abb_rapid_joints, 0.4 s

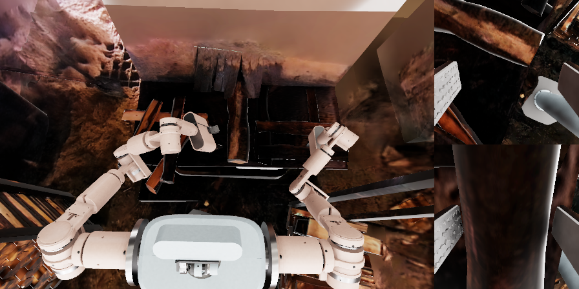R joints -64 86 126 -92 -17 112 48, 446 -523 51, -1 -9 -100, -100 -2 1, 74. L joints -140 -104 150 -102 -38 102 -17, 426 -23 293, 18 -45 -88, -92 -38 0, 82. Camera 76 -30 1238, 32 0 -95, 2 -100 1
T_ROB_R: MoveAbsJ [-64.5,86.3,125.8,-91.6,-17.4,111.6,47.9], vmax, fine, tool0;
T_ROB_R: g_MoveTo 74.0;
T_ROB_L: MoveAbsJ [-139.6,-104.1,149.7,-101.9,-38.5,102.4,-16.9], vmax, fine, tool0;
T_ROB_L: g_MoveTo 82.0;

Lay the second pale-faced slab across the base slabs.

T_ROB_R: MoveAbsJ [-64.9,86.5,125.8,-91.7,-17.3,110.9,48.6], vmax, fine, tool0;
T_ROB_R: g_MoveTo 32.9;
